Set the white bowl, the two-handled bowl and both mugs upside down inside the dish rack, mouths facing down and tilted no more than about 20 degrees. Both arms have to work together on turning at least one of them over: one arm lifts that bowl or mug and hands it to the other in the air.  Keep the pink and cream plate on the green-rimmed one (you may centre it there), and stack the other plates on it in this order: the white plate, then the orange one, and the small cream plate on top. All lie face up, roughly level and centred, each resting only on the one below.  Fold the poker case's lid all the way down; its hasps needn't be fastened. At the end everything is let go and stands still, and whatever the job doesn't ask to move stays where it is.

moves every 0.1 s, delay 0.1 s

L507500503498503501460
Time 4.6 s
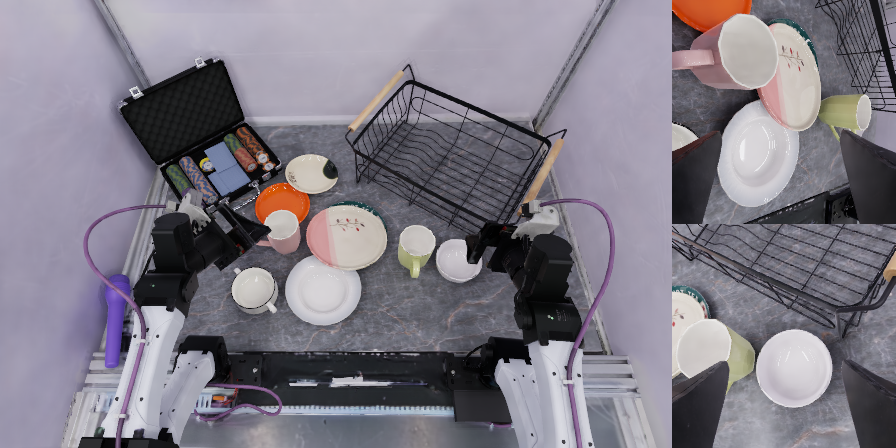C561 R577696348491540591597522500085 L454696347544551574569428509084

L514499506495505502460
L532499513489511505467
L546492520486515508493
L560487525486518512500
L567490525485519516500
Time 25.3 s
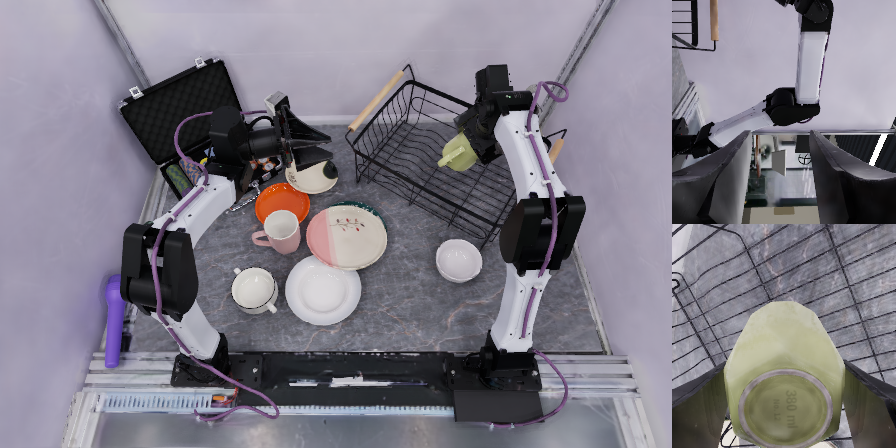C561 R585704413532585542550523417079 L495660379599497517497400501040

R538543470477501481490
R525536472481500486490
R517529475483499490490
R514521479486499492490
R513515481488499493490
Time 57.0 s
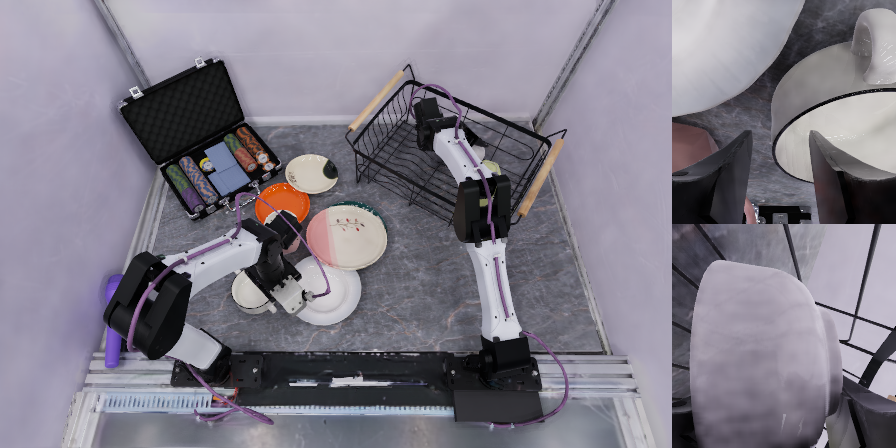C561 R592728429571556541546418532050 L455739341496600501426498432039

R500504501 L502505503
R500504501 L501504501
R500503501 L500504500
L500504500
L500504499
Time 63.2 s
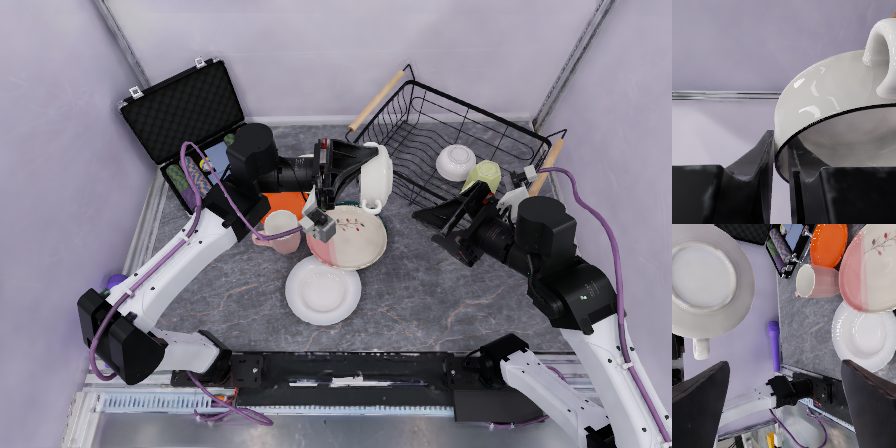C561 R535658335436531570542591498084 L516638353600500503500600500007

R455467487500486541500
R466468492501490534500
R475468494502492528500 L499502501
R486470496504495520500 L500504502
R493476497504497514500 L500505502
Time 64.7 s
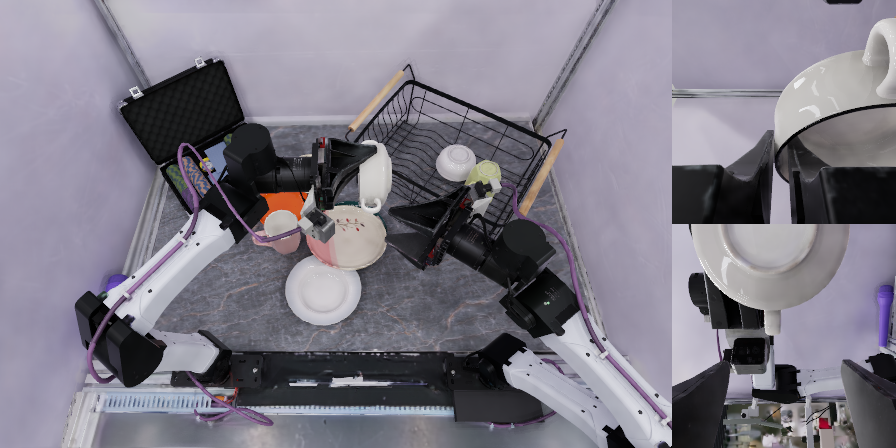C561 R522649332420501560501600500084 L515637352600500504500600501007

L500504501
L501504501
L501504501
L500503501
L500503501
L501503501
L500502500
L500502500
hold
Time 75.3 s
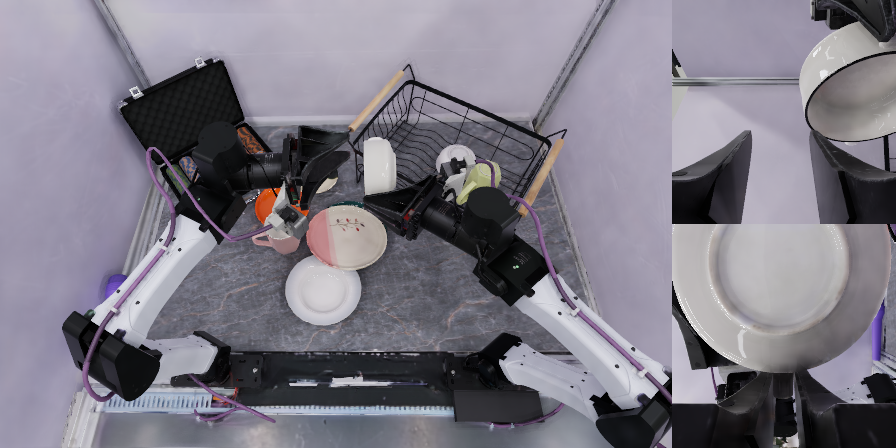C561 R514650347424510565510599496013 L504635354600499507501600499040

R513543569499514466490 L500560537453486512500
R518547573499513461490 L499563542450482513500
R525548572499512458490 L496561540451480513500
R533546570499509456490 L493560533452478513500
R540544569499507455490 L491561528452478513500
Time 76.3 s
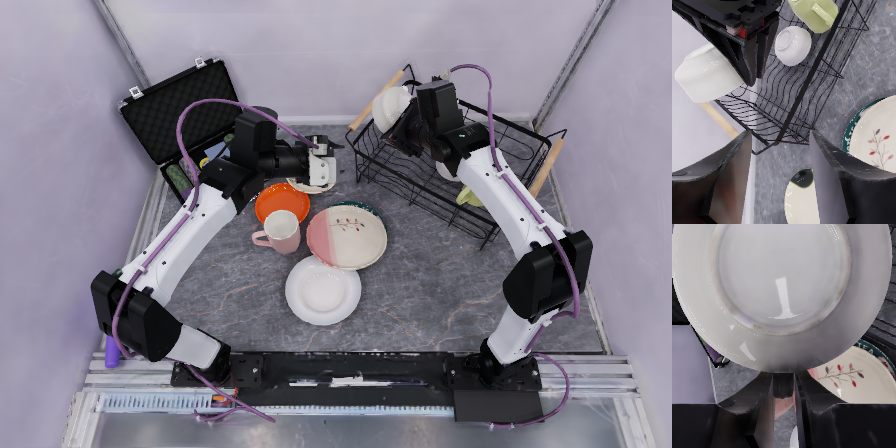C561 R528679407472561574583554486013 L501668374586540531501559419040

R561545550492488454490 L480561500457474516500
R558550541491487458490 L477559496458473517500
R555553533490487461490 L476558493459472518500
R544559516488489469490 L473555488460471519500
R534560505488491476490 L471553484461470520500
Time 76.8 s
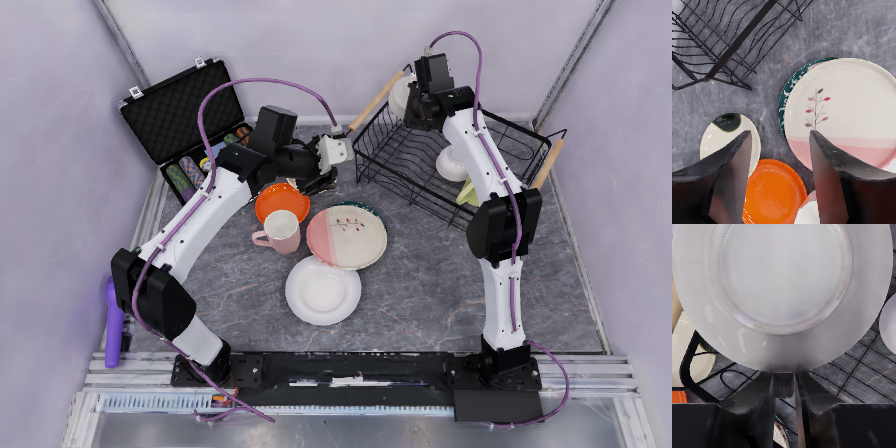C561 R543698429492572569599514496013 L496685375568566531521523405040

R524560495489494484490 L468549481463470521500
R517560491490496489490 L466546479465469522500
R514557493492498492490 L464543476467469524500
R513550496494500494490 L462539473468469526500
R512534500497501495490 L461534470470468528500
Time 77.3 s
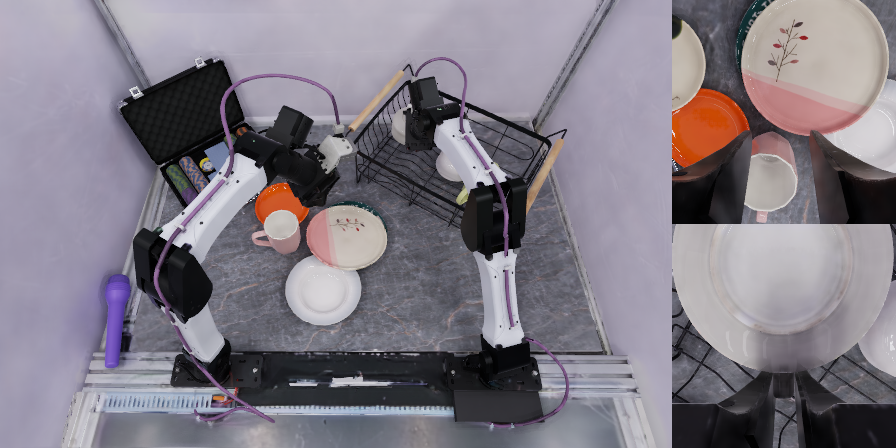C561 R546721427497581559600502502013 L487698372542588522549499413040

R512524500498501496490 L459530468471468529500
R512514498498501496490 L458527467473469530500
R512508496498501496490 L457524467475470531500
R513507494497501496490 L462523470480475528500
R513507493497501496490 L467522473483480524500
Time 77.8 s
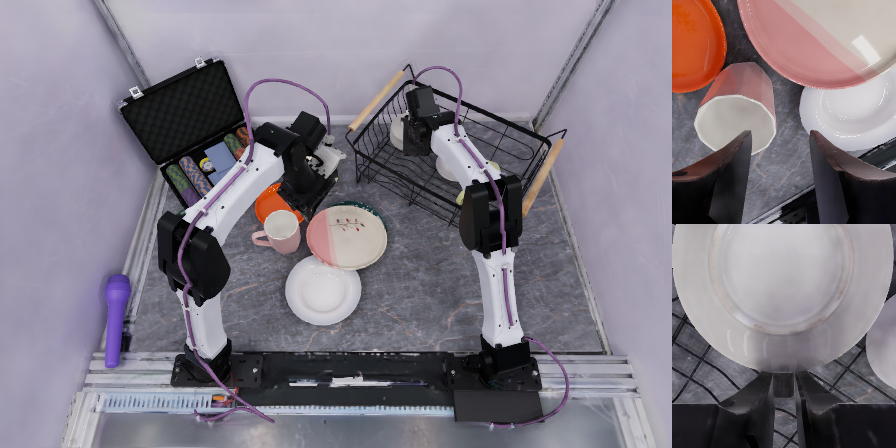C561 R546725429497580560600502502013 L477707365511599507575497434040

R513508492496501496490 L475519478488487517500
R513508492496501496490 L481517482490491513500
R512507492496501496490 L484515484491494510500
R510504493497501497490 L486513484491496509500
R506502494498501498490 L487512485491497508500
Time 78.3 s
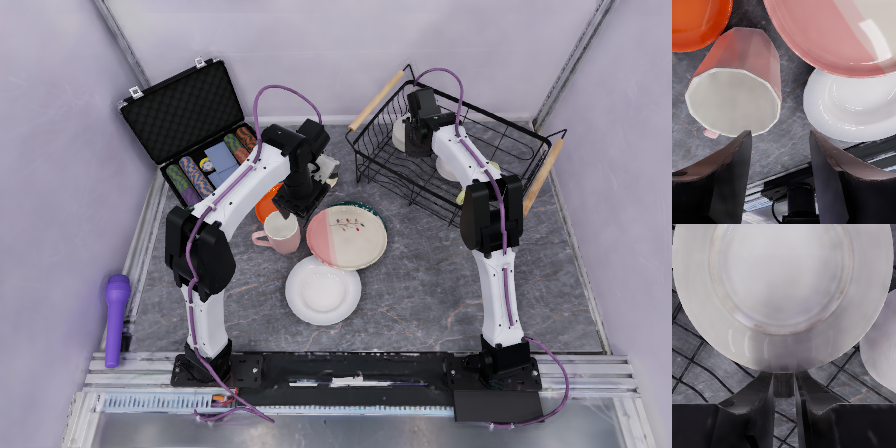C561 R548727428499581558600500502013 L474709364502600504581501442040

R502500495 L488512485491498508500
R500497496 L488512485491498508500
R498494498 L488512485491498508500
R498493499 L489511485492498507500
R498493500 L491507488494498505500
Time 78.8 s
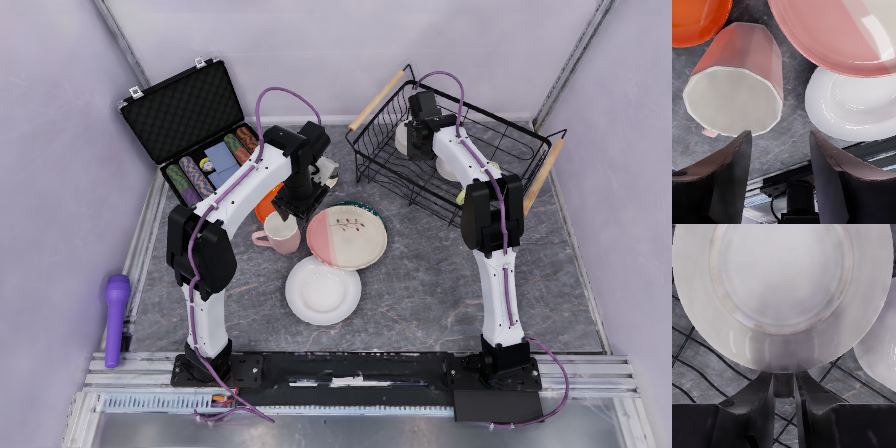C561 R549729427501583556600498501013 L473711363499600501582502443040

R498493500 L494501492496499503500
R498493501 L498498497
R498493501 L500498500
R498493501 L501498502
R498493501 L502498503
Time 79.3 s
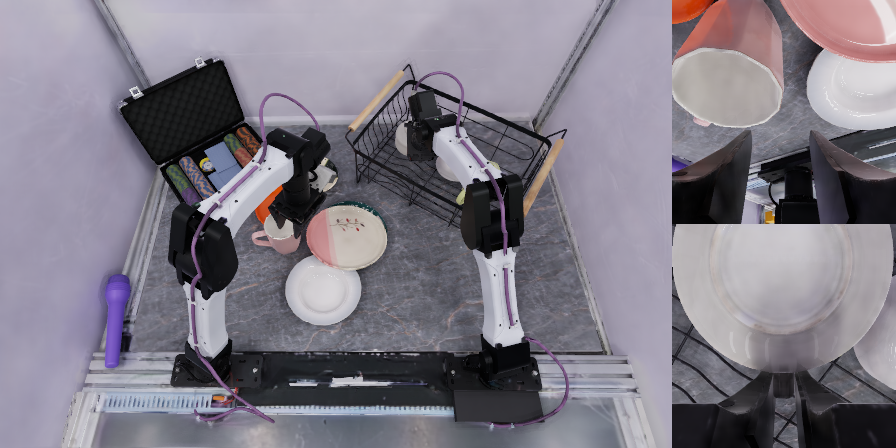C561 R550729427501583556600498501013 L471713359494600495583502444040

R498493501 L502498503
R499493501 L502498503
R499494501 L502498503
R499495501 L502498503
R500497501 L502498503
L502498503
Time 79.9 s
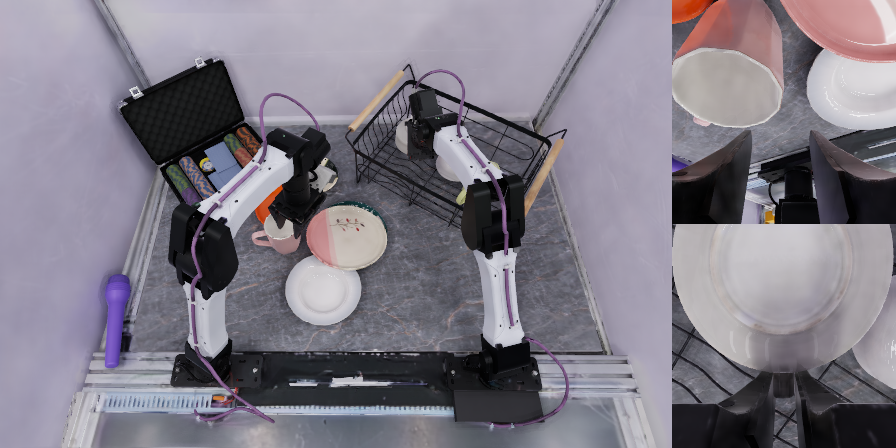C561 R549727427501582557600498501013 L471713360494600496583502444040

L502498502
L501499501
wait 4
R499505500 L500504500
R499508500 L499507500
R500514499 L498516500
R500521499501500501490 L497525500
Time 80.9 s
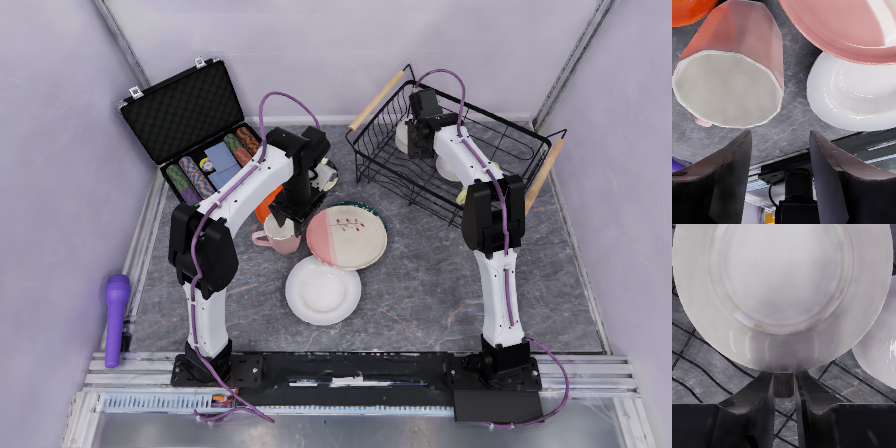C561 R550728427501582557600498501013 L471713361495600497583502444040

R500521500 L496532499
R499516502 L497533500
R498505506504500502490 L498531502
R497500508505500502490 L498530502
R497499506503500502490 L498524502
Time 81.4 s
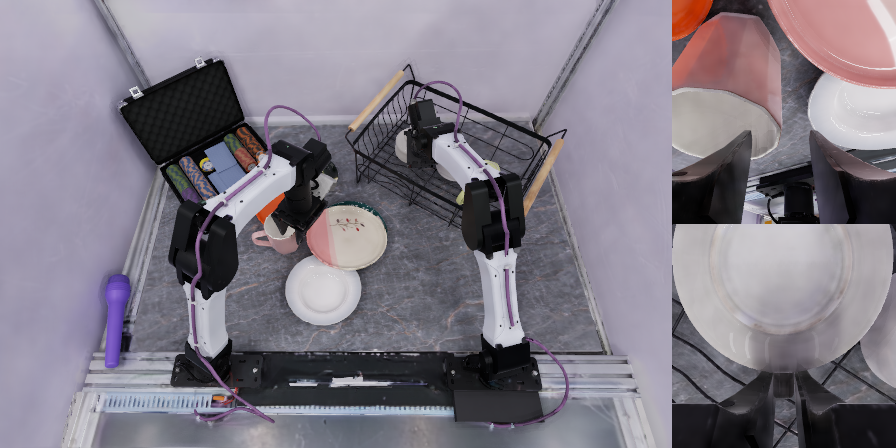C561 R550734425501583556600498501013 L471722360495600496583502444040

R498499504 L498519501
R498500503 L497514501
R498500503 L496512499
R498500503 L496510497
R498500502 L495510496
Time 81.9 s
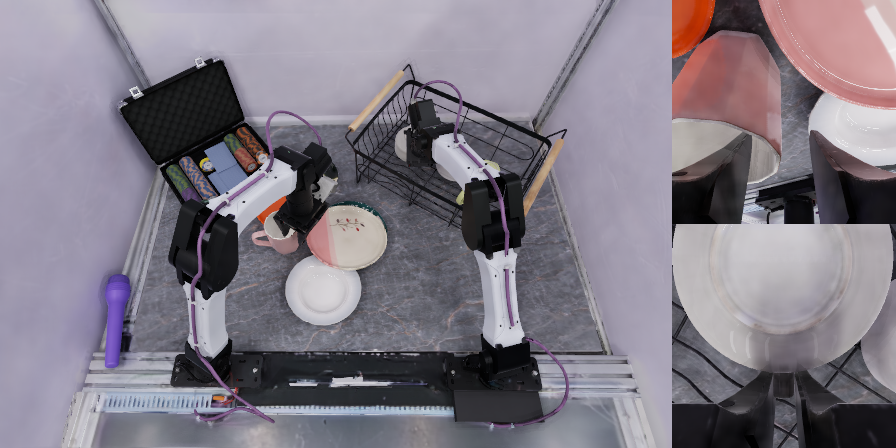C561 R550734426501582557600498501013 L472725361496600498583502444040

L495510496
L494510495
L495508496
R500502499 L496505498
R500502499 L498502501
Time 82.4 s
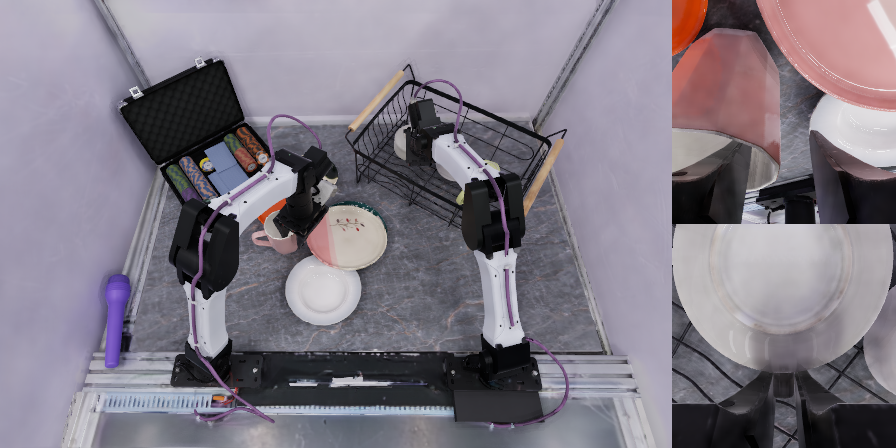C561 R549734427500582558600500501013 L471727360495600496582502443040

R501502499
hold
hold
hold
hold
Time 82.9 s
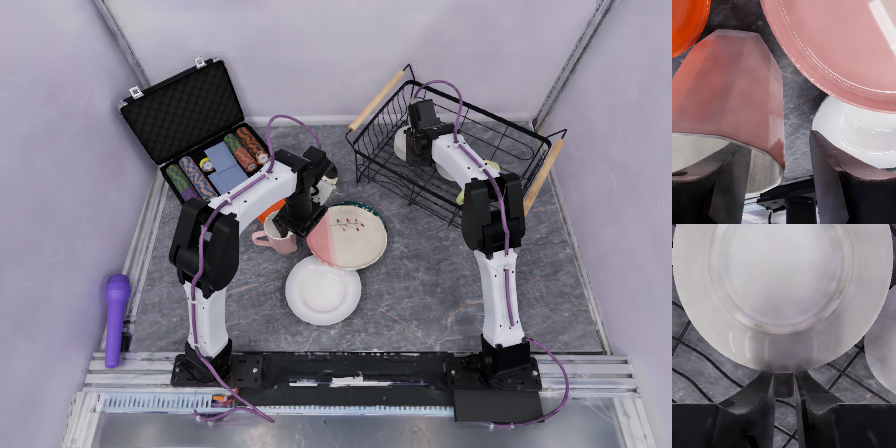C561 R549734426500582557600500501013 L470728360495600496582502443040

hold
R500500500500500500540 L500500499500500500460
R500500500500500500540 L500500499500500500460
R500500499500500499540 L500500499500500500475
R502506495497500499536 L500500498500500500490
R502511492495500498532 L500500498500500500490
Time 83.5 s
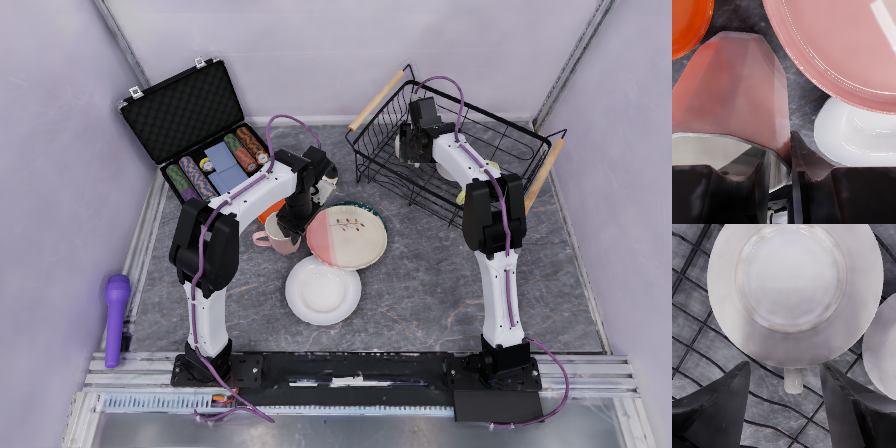C561 R549731429499579561600501501064 L470728361494600497582503443011

R502512492495500498520 L500500498500500500490
R503512492495500498500
R502512492495500498500
R502511494496500499500
R502510495497500499500
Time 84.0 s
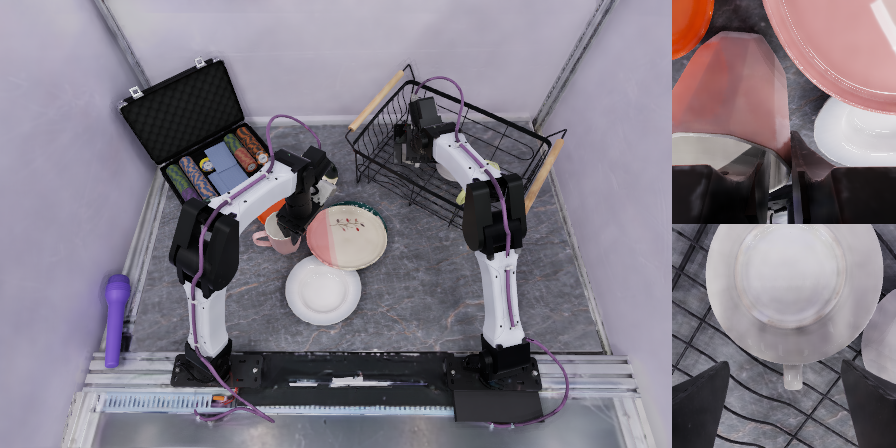C561 R549732427499580560600500501084 L470728361494600497582503443011

R501508497
R501507497
R501500493
R501493489
R500478484 L500496498
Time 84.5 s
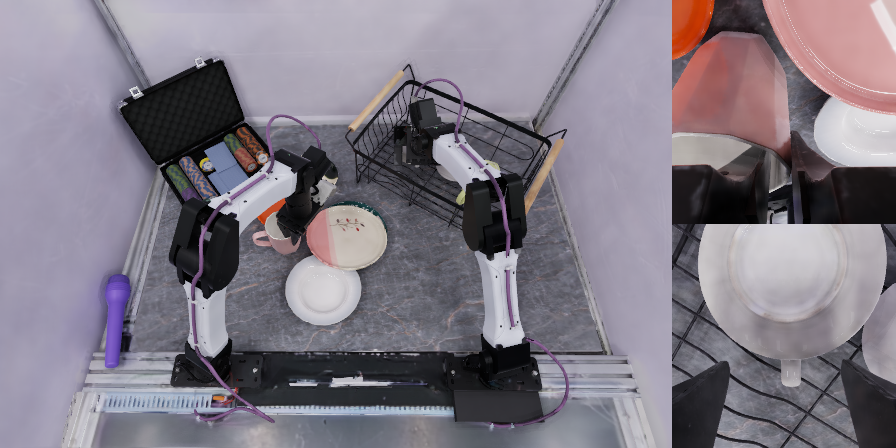C561 R549734425500582557600500501084 L470728361494600497582503443011

R499459482 L500492498
R495439485503500503500 L500478498
R490430488504501505500 L500464499
R478430488505505513500 L502448501502500498490
R467432487506509521500 L504435504504501496490
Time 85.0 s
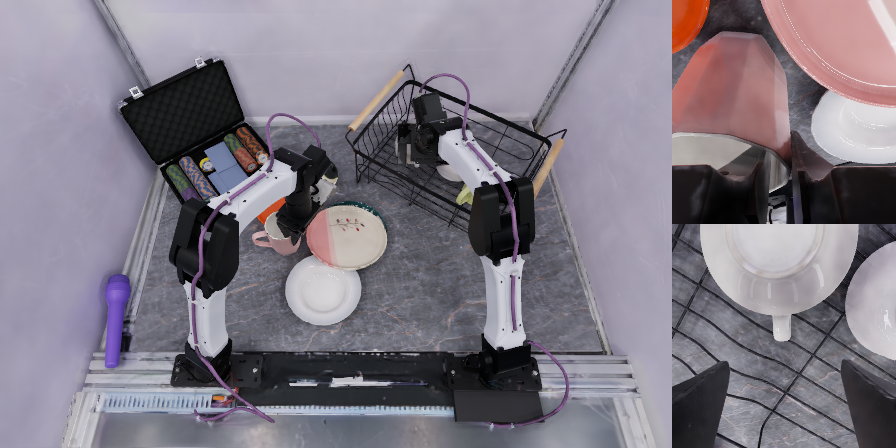C561 R550721421500582557600501499084 L471724360495600496582502443011

R469433480507514530500 L508434508510504490490
R475430478509517536500 L510437508514507485490
R495429476510521539500 L514441511520512479490
R508428479512522540500 L519438516526516474490
R524427482515523541500 L525437520531520471490
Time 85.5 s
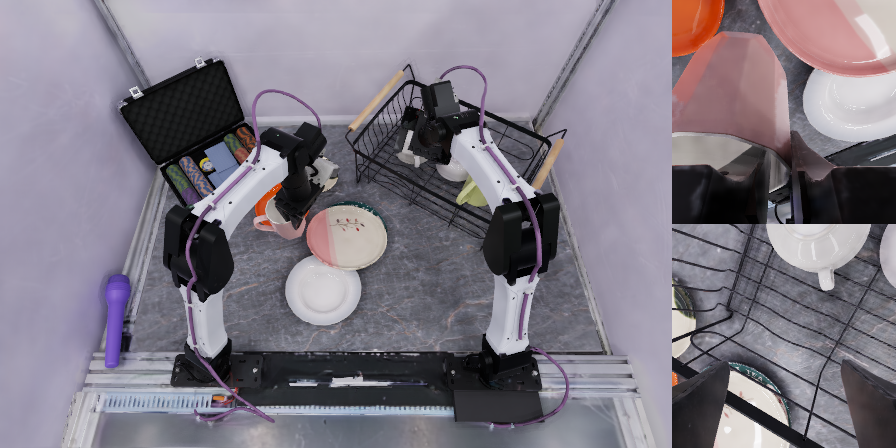C561 R545700410486577562592534479084 L474708364510599506577496437011

R533427481517522542500 L530442523534523470490
R526428473518516543500 L534448524535526472490
R516425468521510544500 L538450526537527472490
R498426461522500544500 L540448526539529474490
R485428455522493544500 L542443526542530474490
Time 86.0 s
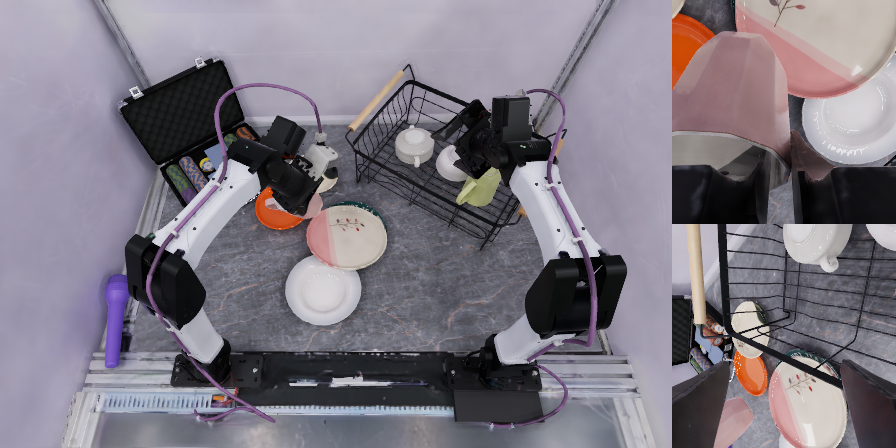C561 R561680396475557578558574466084 L481700367539589525558497418011

R468432449520483542500 L543438524545531474490
R458435443518476539500 L543435522547532475490
R450440437516468535500 L543432518548533476490
R447445431513463532500 L543429515550533476490
R449453426510460527500 L542427511552533477490
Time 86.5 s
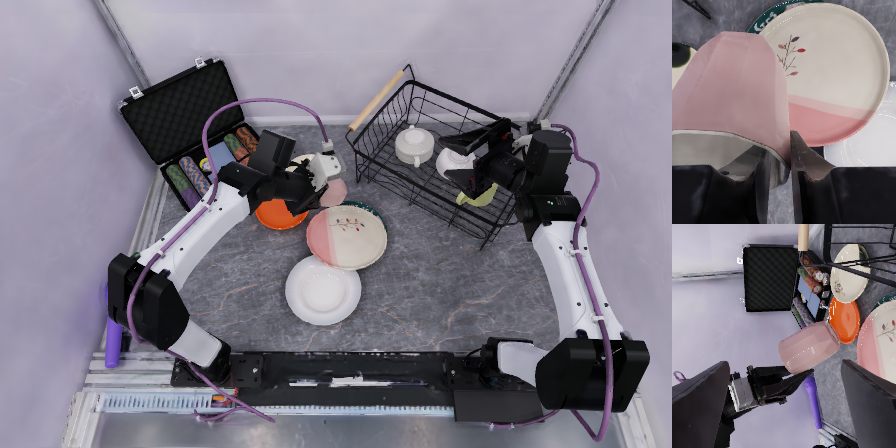C561 R552664377444528578526595485084 L489697369561572532533514407011

R451458422508457523500 L541425506553533478490
R458466428506460518500 L540421501555533478490
R464472434505463514500 L539417497557533478491
R476481453504473509500 L537415491558532478491
R486487469504481506500 L535413486560532479491
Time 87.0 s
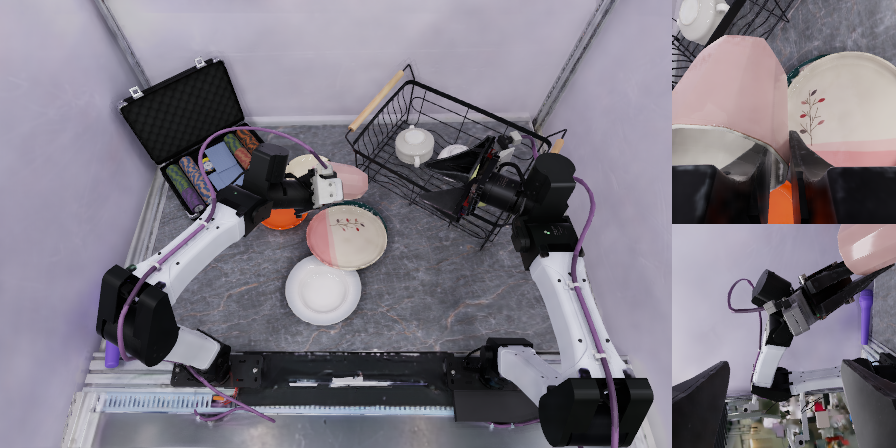C561 R537652352412505548503600495084 L497693369582548531505549413010

R492492482503488503500 L533411480561531479491
R495495489503492502500 L531409475562531479491
R496496492503494501500 L528409469562530479491
R496497493503495500500 L524408465563529479491
R496498494503495500500 L520410462561527479491
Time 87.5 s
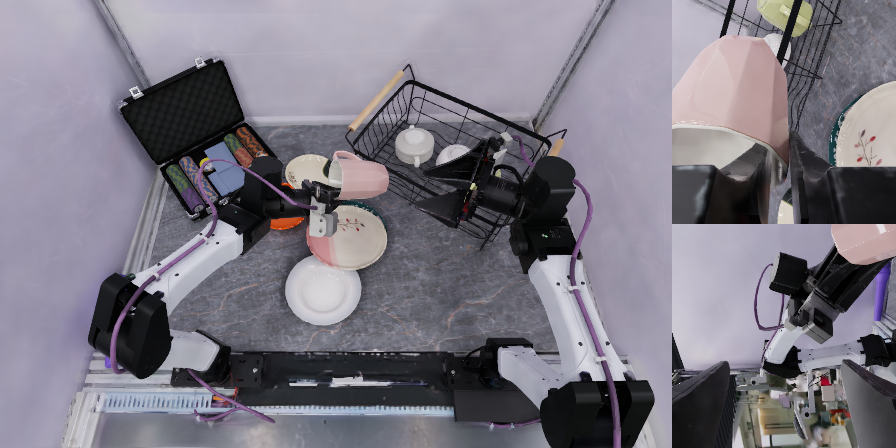C561 R536650349409502542500600496084 L505684364594526521491582444010

R497499495503496500500 L517412460560525479491
R498499497502498500500 L513419464552520481491
L509426467545516483491
L505435473535512485491
R500502501 L503442478528509487491
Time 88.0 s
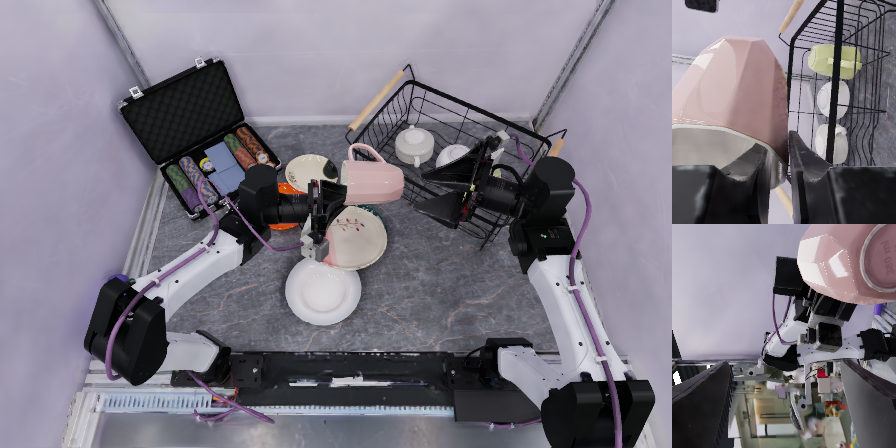C561 R535649348408501539500600499084 L509674358599510509492598479010

R501502501 L502448481523506489491
R501501501 L501452483520505490491
R500500501 L501454484519504490491
R500500501 L501454484518504490491
L501457486517504491491
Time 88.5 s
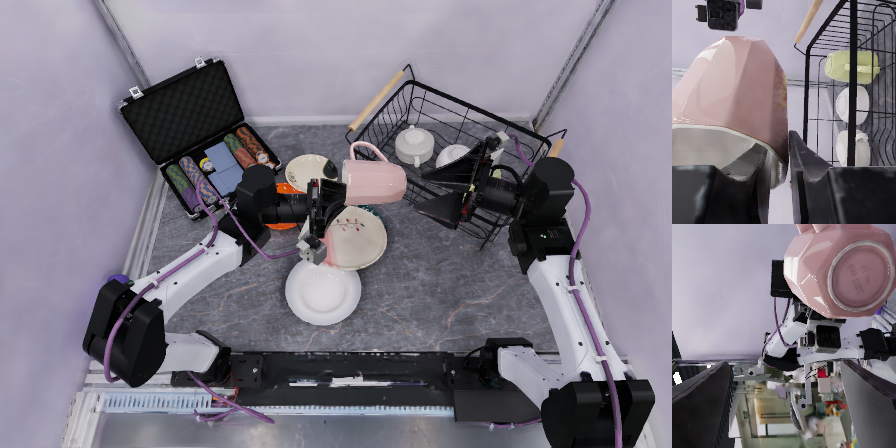C561 R535649348408501539500600498084 L510669355600506506495599488009

L500465490514503492491
L500477497509501494491
L500487503505499497491
L501493505
L501497505
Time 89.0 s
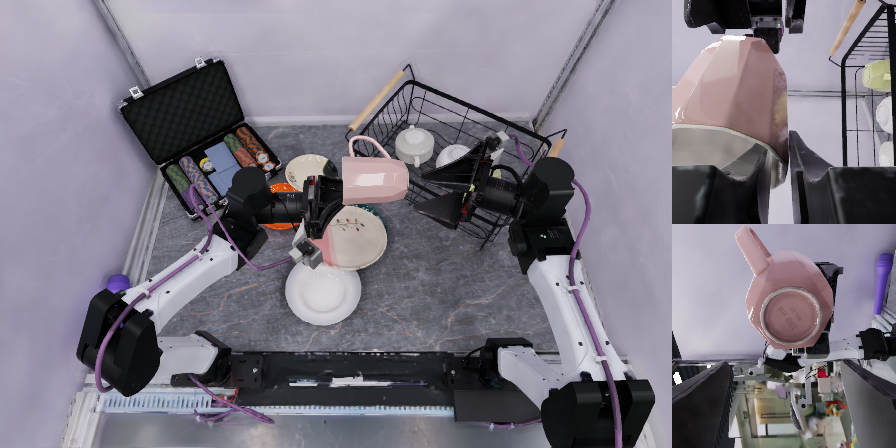C561 R535649348408501539500600498084 L510661352600499502501600500009

L501498505
L501498504
L501499504
L500502504
L500504503
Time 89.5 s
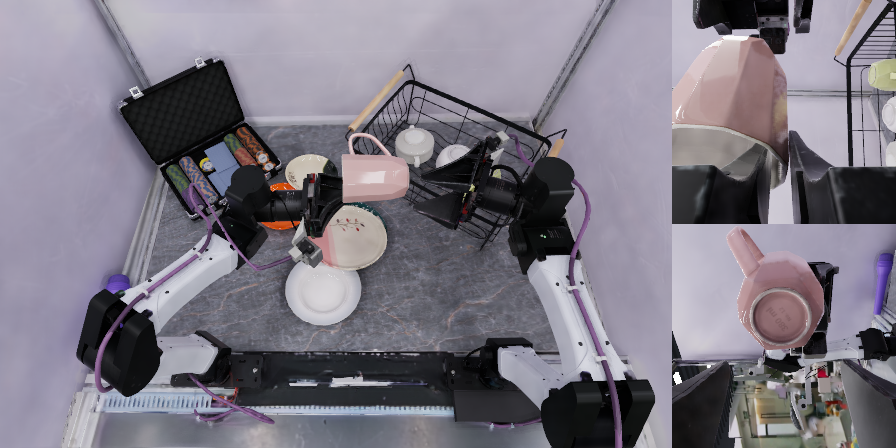C561 R535649348408501539500600498084 L510659352600498503502600502009

L500505503
L500505503
L500504502
L500503501
hold
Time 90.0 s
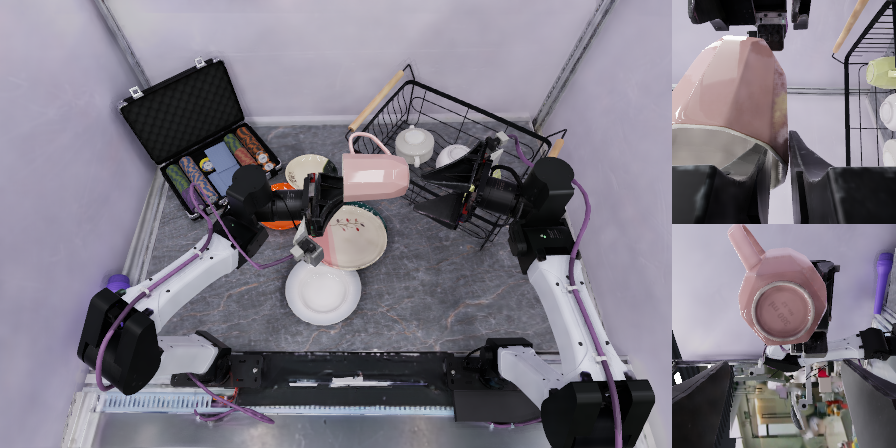C561 R535650348408501539500600498084 L510660353600499504501600500009

hold
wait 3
R498500502501499500500
R496500505
R490500509501498501500
R485499513502498501500
